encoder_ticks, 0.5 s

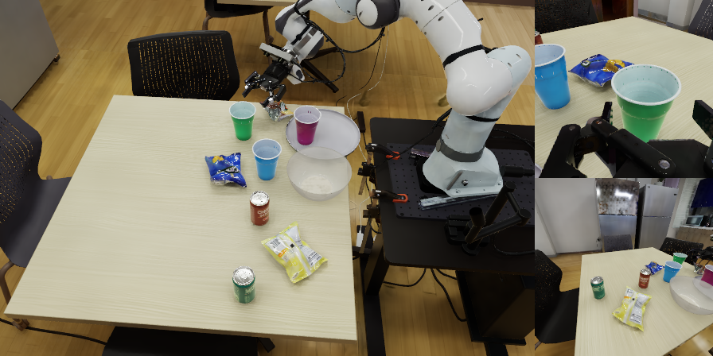R joints -45 60 -1 -81 70 98 36, 609 -275 121, 52 79 -32, 83 -55 -1, 86. Camera 467 919 1077, 5 -66 -75, -100 -8 0
1541,2736,2039,1122,2849,3162,2454,86

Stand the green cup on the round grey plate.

1566,2834,2066,1192,2876,3209,2425,87
